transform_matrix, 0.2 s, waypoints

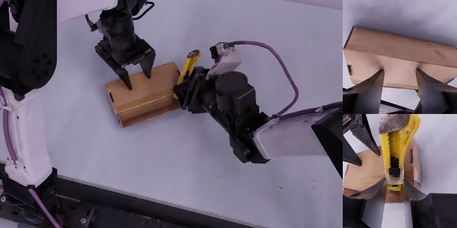R 334 92 80, 68 68 -27, 55 -72 -43, 25. L 346 211 63, 0 -1 -100, 81 -59 1, 50. Camera -112 3 723, 49 13 -86, 25 -97 0
right matrix: 0.492 0.547 0.678 0.334 -0.145 -0.716 0.683 0.092 0.858 -0.435 -0.273 0.080; gripper: 0.025
left matrix: 0.592 0.806 0.003 0.346 0.806 -0.592 -0.007 0.211 -0.003 0.006 -1.000 0.063; gripper: 0.050

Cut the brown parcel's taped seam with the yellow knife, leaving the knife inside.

right matrix: 0.477 0.562 0.675 0.303 -0.135 -0.713 0.688 0.101 0.868 -0.420 -0.265 0.083; gripper: 0.000
left matrix: 0.606 0.796 -0.014 0.341 0.796 -0.606 0.006 0.211 -0.004 -0.014 -1.000 0.059
